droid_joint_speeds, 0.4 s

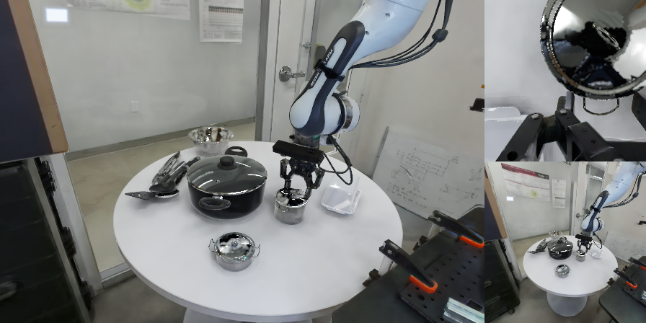R joints -11 42 8 -121 1 160 63, 537 -5 48, -5 12 -99, 93 36 0, 57. Camera 37 552 518, 74 -51 -45, -56 -83 3

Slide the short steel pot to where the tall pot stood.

[0.00, -0.14, 0.01, -0.08, 0.02, -0.05, 0.02, 0.30]
